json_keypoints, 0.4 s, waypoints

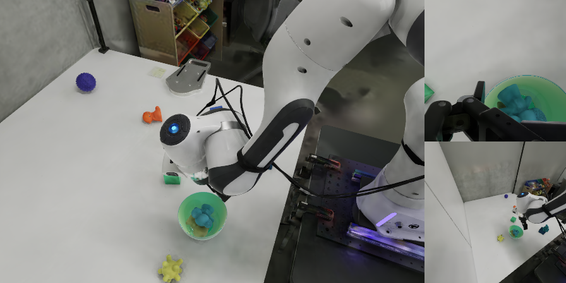R 470 120 156, -15 -28 -95, -87 50 -2, 87. Camera 312 545 889, 24 -61 -76, -93 -36 0
{"arm": {"points": [487.8, 154.2, 269.4, 517.0, 93.5, 156.5, 423.7, 146.7, 154.9]}}

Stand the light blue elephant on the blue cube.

{"arm": {"points": [473.4, 183.0, 268.3, 526.6, 154.4, 151.5, 428.7, 198.6, 145.6]}}
